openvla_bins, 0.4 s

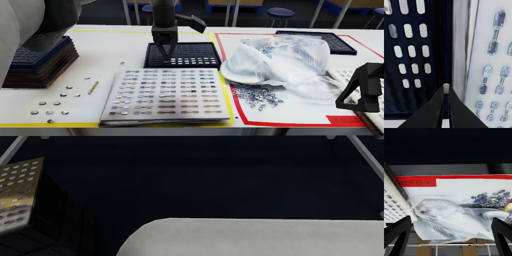R 301 -42 325, -4 18 98, -100 -3 -4, 89. L -74 -213 571, -2 71 70, 7 70 -71, 6. Base. Camera 302, 2 -70 -71

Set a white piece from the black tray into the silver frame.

128 128 128 128 128 128 253 129 152 91 129 130 130 15 128 128 128
